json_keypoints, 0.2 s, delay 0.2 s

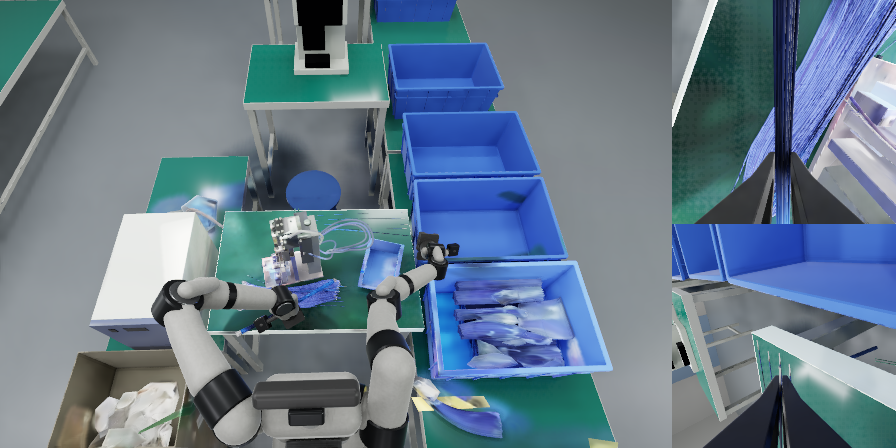R 599 -393 67, 79 -6 -60, -60 9 -80, 1. L 332 98 91, 40 11 -91, 79 46 41, 10. Camera -90 -46 1288, 53 -2 -85, -3 -100 0
{"right": {"points": [503.5, -385.8, 140.0, 605.2, -394.2, 75.9, 592.4, -392.2, 58.9]}, "left": {"points": [283.9, 85.2, 200.0, 344.1, 105.1, 97.0, 320.6, 91.5, 84.9]}}

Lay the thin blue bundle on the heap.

{"right": {"points": [503.6, -386.0, 140.2, 604.9, -394.4, 75.7, 592.9, -392.5, 59.8]}, "left": {"points": [313.7, 94.7, 190.3, 376.3, 102.5, 87.5, 355.1, 98.2, 77.0]}}
